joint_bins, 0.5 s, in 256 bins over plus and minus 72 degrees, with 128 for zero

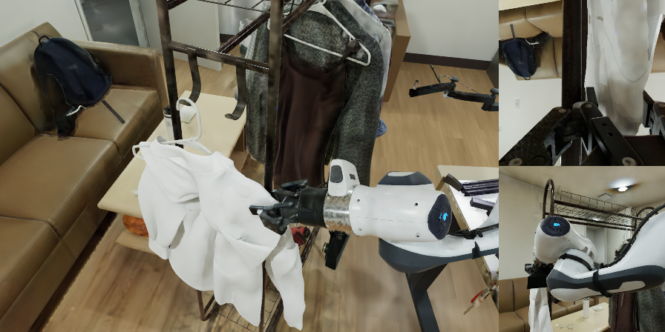R joints -116 -61 112 -69 4 147 62, 848 265 697, 79 -40 -46, 45 89 0, 41. Camera 840 724 1256, 5 -71 -70, -100 -7 0

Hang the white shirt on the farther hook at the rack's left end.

135 131 125 121 127 129 129 116
